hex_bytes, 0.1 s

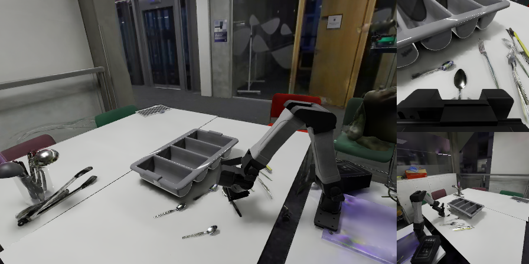R 112 627 705, -19 69 70, 96 -3 29, 30. Camera 646, -2 41 91, 100 5 0

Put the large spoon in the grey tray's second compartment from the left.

8048037FA800800800981
